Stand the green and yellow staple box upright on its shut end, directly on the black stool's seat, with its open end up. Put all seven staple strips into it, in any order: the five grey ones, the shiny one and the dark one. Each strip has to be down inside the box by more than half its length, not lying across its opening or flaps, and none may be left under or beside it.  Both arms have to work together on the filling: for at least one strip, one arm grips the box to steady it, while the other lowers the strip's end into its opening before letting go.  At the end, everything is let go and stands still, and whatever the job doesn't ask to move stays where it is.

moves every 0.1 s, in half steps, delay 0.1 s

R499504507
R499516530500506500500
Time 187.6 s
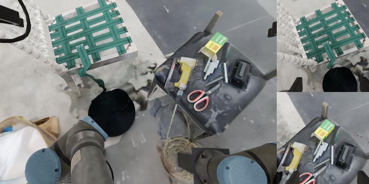C571 R600590320504589545600498496088 L416585327501588548600502495088

R497538562501512498500
R496562592502520497500
R493584612504524495500
R492604626504528495500
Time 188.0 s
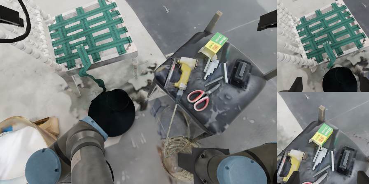C571 R599600334510588546599497486088 L416585327501588548600502495088

R491622631505532497500
R492640626507534495500
R492652616509536495500
R496662602509536495500
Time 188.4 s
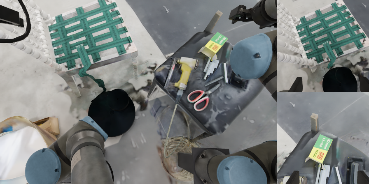C571 R598623357522586546594495465088 L416585327501588548600502495088

R500664584512536497500
R503660564514534496500
R505650545514530496500
R506636531514528496500
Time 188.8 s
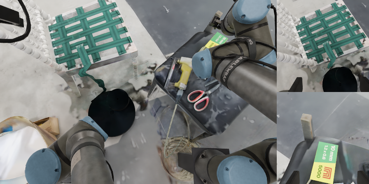C571 R598652370534581547584496445088 L416585327501588548600502495088

R509618517512524497500
R509598507511520496500
R510572500507514498500
R507544498506508499500
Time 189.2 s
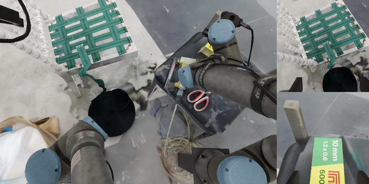C571 R600671373542577548576499435088 L416585327501588548600502495088

R503518500
R500506500
hold
hold
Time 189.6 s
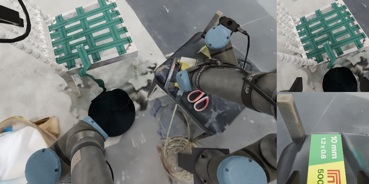C571 R600673372542577548575500434088 L416585327501588548600502495088

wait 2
R503508505
R507516511
R510522516
R512522514
R512522514
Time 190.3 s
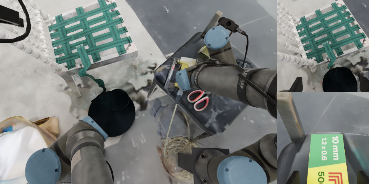C571 R601676375543577548575500434088 L416585327501588548600502495088

R513522516
R513522516
R513522516
R511520512
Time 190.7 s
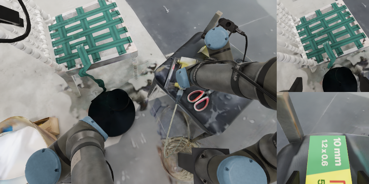C571 R604680377543577548575500434088 L416585327501588548600502495088

R511518512
R508510506500502500460
R505504504500502500460
R500498500500500500460
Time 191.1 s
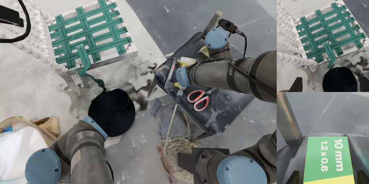C571 R605683378543577548574500433071 L416585327501588548600502495088

R500498500500500500460
R500488500500500500460
R500478500500500500460
R494470501500500500460
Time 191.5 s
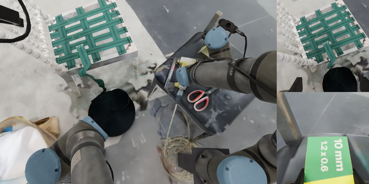C571 R605681378543577548574500433068 L416585327501588548600502495088

R492470501
R486472499
R487472497
R484474498
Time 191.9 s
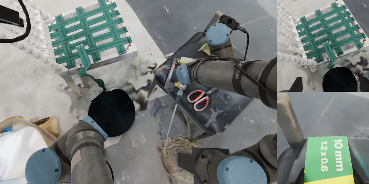C571 R603677378543577548574500433068 L416585327501588548600502495088

R484474498
R482474496
R482474496
R488482498
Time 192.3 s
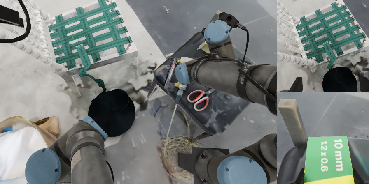C571 R600672377543577548574500433068 L416585327501588548600502495088

R494492501
hold
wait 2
R493496499486492504490
R486496499471486508490
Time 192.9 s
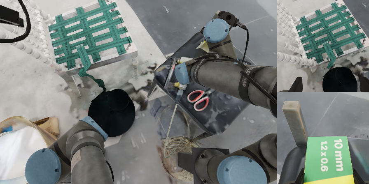C571 R599671377542578547575499434068 L416585327501588548600502495088

R481494498461480510490
R481496495460482509490
R481496495461482510490
R482496496460482512490
